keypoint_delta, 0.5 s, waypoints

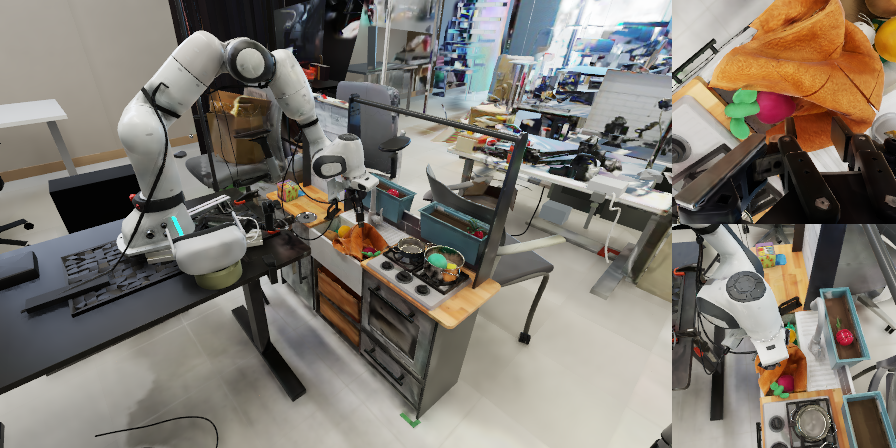R 91 678 1132, 15 99 7, -6 -6 100, 36. Camera 890, 0 52 85, 100 0 0

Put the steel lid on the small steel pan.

R348495635504498487494503495
